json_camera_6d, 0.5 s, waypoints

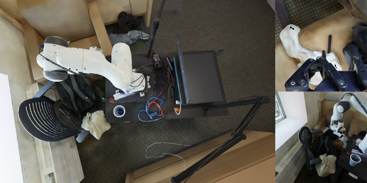R -499 -261 1278, -2 6 100, -100 -8 -1, 47. Camera 1017, 1 -21 -98
{"arm": {"position": [-0.499, -0.261, 1.278], "rotation": [-0.083, 0.995, -0.057, -0.996, -0.083, -0.013], "gripper": 0.047}}

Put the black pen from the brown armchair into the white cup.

{"arm": {"position": [-0.502, -0.246, 1.380], "rotation": [-0.083, 0.995, -0.060, -0.996, -0.084, -0.015], "gripper": 0.028}}
